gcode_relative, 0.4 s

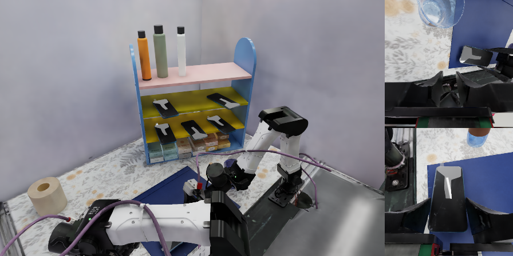R 153 131 52, 15 92 -36, 98 -18 -5, 74. L 162 339 139, 44 -34 -83, 8 -91 42, 28. Camera -201 457 750, 60 -59 -54, -70 -71 0

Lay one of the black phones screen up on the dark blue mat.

T1 G91 G1 X-4.7 Y6.3 Z-20.7 A0.2 B0.2 C3.6 S49.8
T2 G91 G1 X-10.7 Y10.8 Z-21.1 A-6.5 B-1.1 C0.6 S26.8
